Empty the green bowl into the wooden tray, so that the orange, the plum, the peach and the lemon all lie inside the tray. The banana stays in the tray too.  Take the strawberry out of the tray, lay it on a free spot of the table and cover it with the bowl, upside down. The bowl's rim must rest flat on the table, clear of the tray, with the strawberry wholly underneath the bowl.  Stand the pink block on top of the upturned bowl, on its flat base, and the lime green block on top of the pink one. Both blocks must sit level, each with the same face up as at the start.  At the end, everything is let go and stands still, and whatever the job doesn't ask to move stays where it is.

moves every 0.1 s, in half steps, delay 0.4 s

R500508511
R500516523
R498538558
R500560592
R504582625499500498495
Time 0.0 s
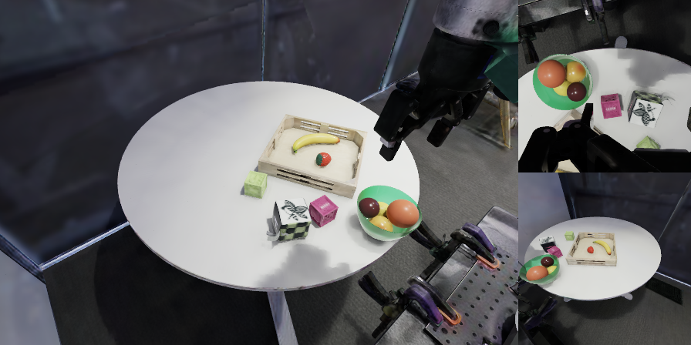C544 R556569328498600500407498463088e647476253

R505596643499498496495
R504602652499498496494
R497602657
R493600658499498496495
R490598660
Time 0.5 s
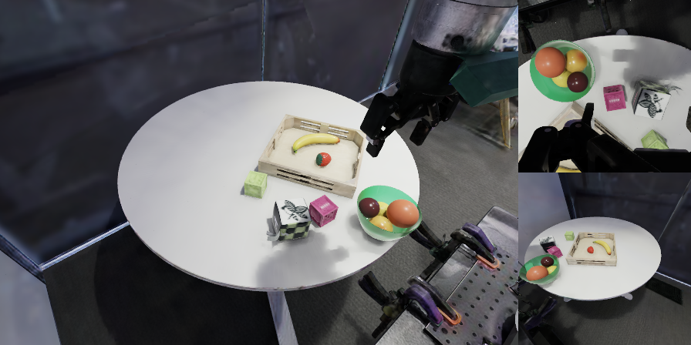C544 R555577339497600500407497464085e640473261

R490598660499496496495
R490600662499496496500
R490602662
R491602664
R491602664
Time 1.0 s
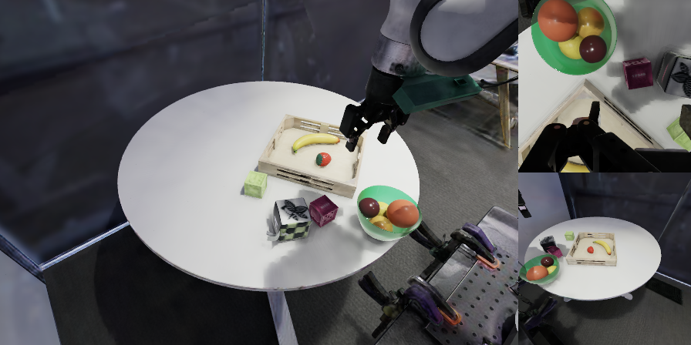C544 R556595365498600500406498465077e623470285

R491602664
R492604655
R490606645
R491596623
R493586605503496497500
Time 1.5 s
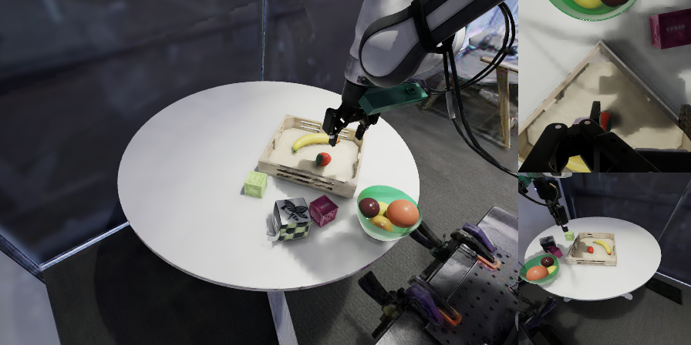C544 R555613391498600499406498465076e611478312

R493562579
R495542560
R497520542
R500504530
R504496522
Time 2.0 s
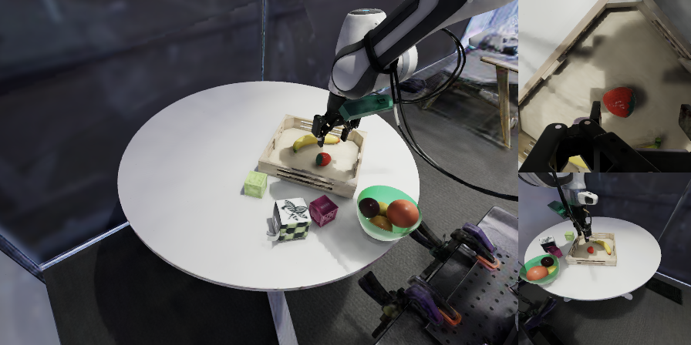C544 R555631412499600499406499465076e603493332

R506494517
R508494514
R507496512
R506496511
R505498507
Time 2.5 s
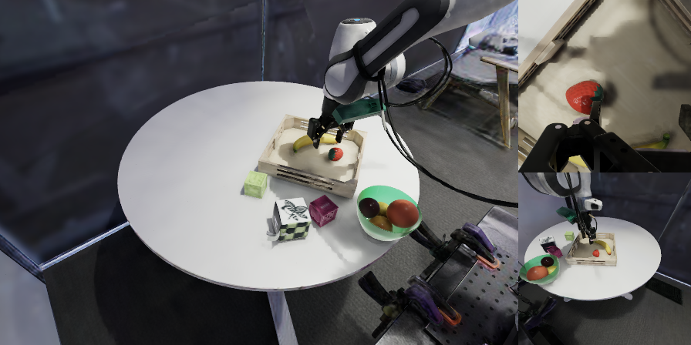C544 R553636416499600499406499465076e601498336

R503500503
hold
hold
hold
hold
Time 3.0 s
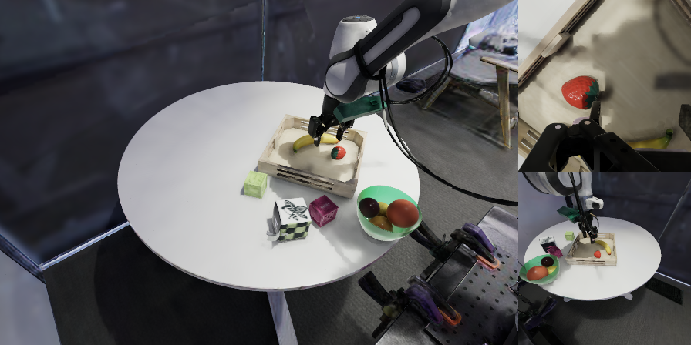C544 R554635418500600500407500463076e602498336

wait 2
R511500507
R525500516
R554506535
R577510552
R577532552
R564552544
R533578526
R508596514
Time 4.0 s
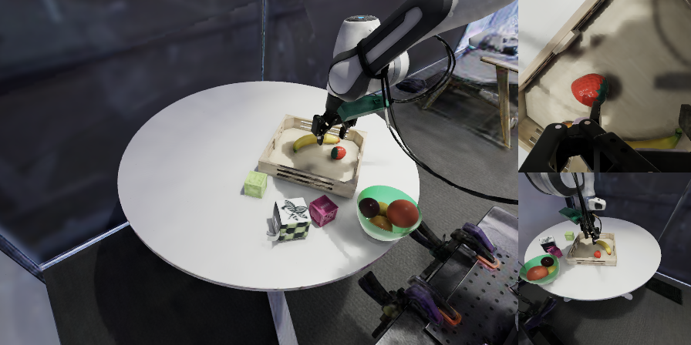C544 R558635421500600501407500463076e603499338

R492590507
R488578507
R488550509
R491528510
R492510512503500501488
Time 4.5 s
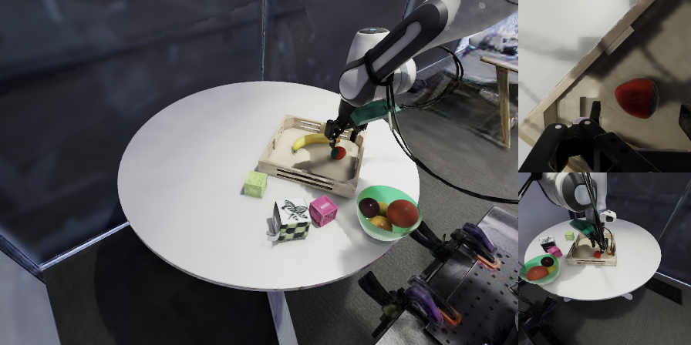C544 R569646427501600499407500463076e606505344

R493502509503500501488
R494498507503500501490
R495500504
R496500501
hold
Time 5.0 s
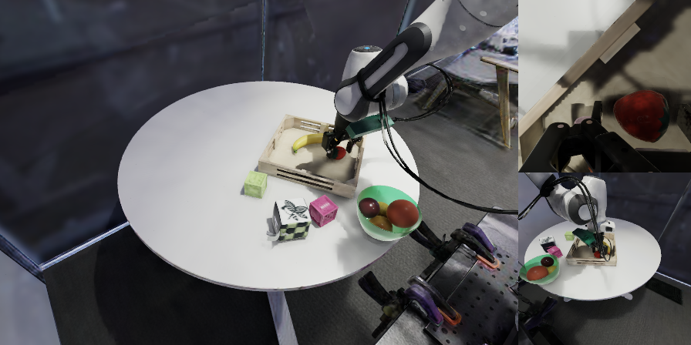C544 R569655427500600499407500463069e604511348

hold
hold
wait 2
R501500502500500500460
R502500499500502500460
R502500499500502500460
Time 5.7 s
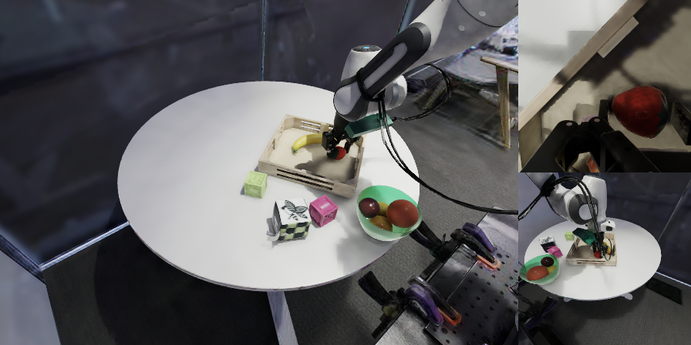C544 R568655427500600499407500463063e604511348

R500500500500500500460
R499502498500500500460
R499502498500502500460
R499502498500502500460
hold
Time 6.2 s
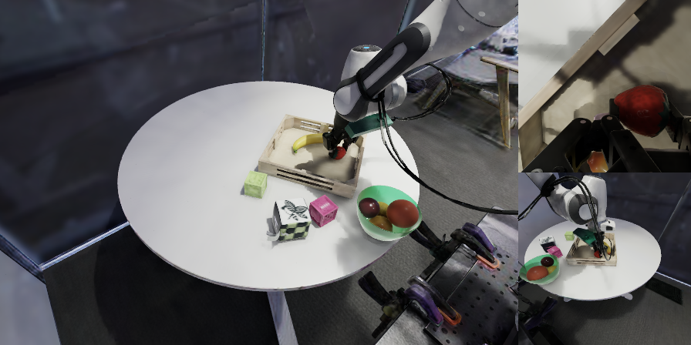C544 R568655428500600500407500463046e604511348

hold
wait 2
R499486498
R499472498
R493440492500496500490
R484408485500492500490
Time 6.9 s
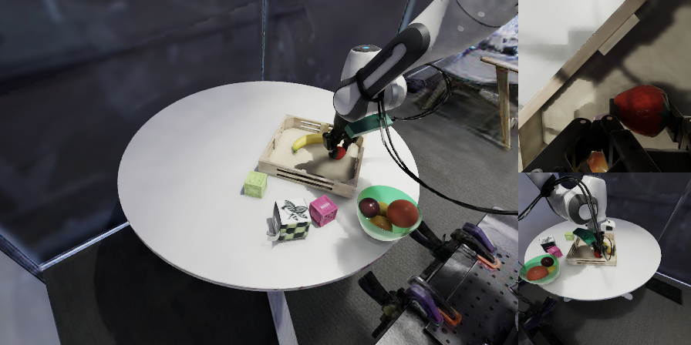C544 R568655428500600500407500463046e603511347

R466388466498482501490
R453380443496474500490
R432398416495460498490
R417420399497450497490
R403448385496440495490
R397468379497434493490
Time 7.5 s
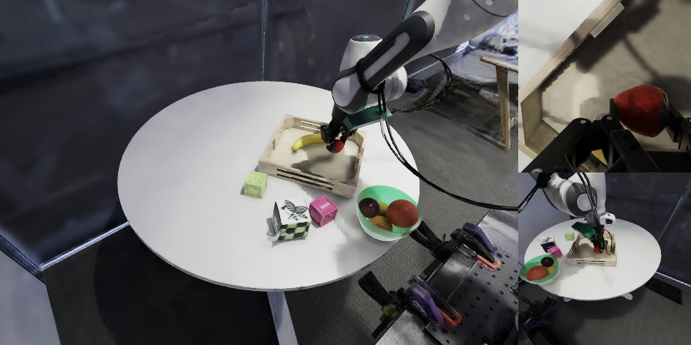C544 R564646429499600502408500460046e603507345

R393478380497430493490
R392480384500428494490
R394480388500428494490
R393478393502428493490
R395478396502428493490
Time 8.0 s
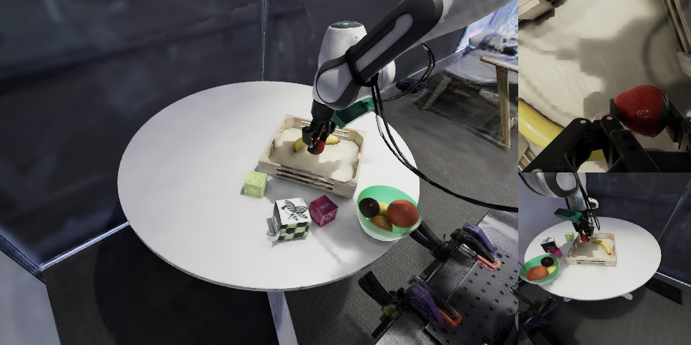C544 R542637412497600500425498434046e599499336

R392480400502428495490
R389482403502428495490
R385484409502428495490
R380488415502428495490
R377492418502428495490
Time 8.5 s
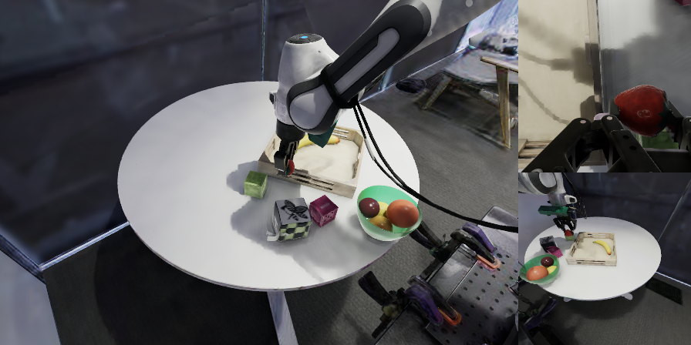C544 R518636389498600499459498409046e592499331

R384504430502434495490
R392516440504438494490
R411536457504450494490
R427554470502458495490
R451570489503470497490
